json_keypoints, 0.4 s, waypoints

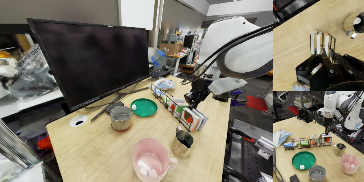R 399 55 142, -1 -6 -100, 45 89 -6, 21. Camera 356 515 444, 58 -63 -51, -73 -68 1
{"arm": {"points": [400.3, 61.9, 261.6, 389.8, 37.0, 142.9, 408.1, 73.2, 140.7]}}

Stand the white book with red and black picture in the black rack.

{"arm": {"points": [394.7, 58.0, 309.8, 376.2, 18.4, 190.2, 413.4, 94.9, 189.4]}}
